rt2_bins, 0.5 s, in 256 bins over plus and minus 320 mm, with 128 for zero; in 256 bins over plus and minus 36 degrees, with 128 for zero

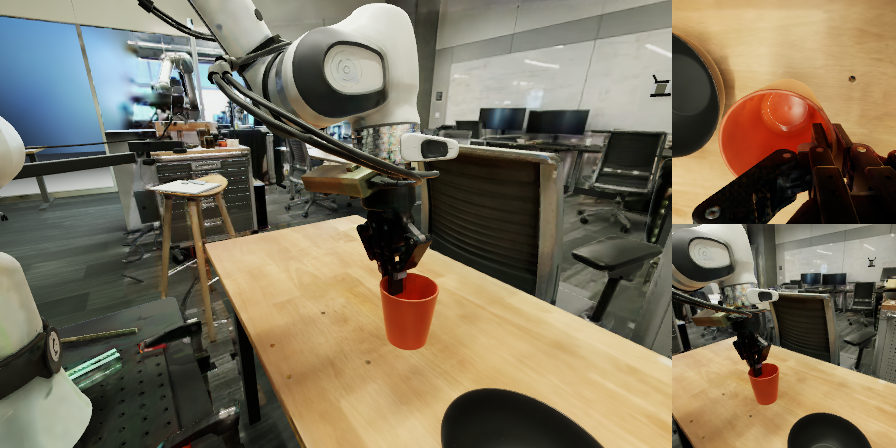R 459 -127 165, 0 -16 -99, 0 99 -16, 6. Camera 186 -418 395, 49 80 -33, 85 -52 0

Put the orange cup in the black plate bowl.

0 128 83 127 128 128 128 255
